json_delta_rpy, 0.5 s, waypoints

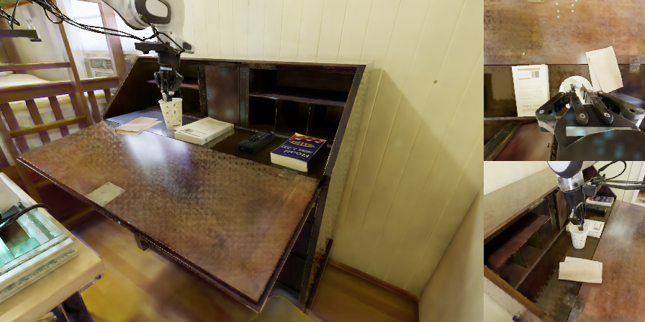R 569 28 123, -25 0 -97, -2 100 1, 19. Camera -11 -696 307, 74 49 -46, 55 -83 0

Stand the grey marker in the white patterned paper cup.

{"arm": {"position": {"x": 0.4, "y": -0.5, "z": 0.7}, "rotation": {"roll": -0.3, "pitch": -0.3, "yaw": 0.0}, "grip": 0.42}}
